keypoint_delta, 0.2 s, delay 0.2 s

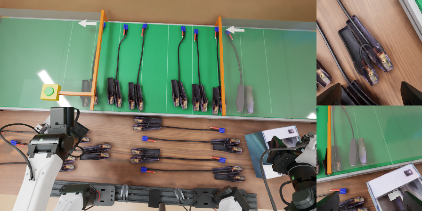R 374 577 39, 18 64 74, 97 0 -24, 67. L -298 756 75, -23 96 17, 55 -2 83, 62. Camera 858, 2 97 25, 100 -2 0

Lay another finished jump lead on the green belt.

R500500500500500500500500500 L535483489551503491497502532
